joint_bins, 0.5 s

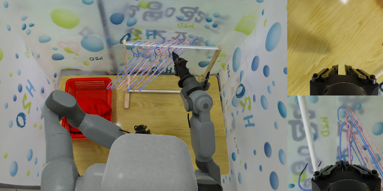R joints 132 -75 -153 116 116 2 53, 632 -136 380, 91 32 -27, -29 4 -96, 4. L joints -10 -69 95 -116 80 -18 68, 341 -31 81, 49 -18 -85, 70 66 27, 19. Camera 12 -29 1352, 38 2 -93, 5 -100 0

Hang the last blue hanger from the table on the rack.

124 129 130 117 130 121 115 0 128 128 128 128 128 128 128 57
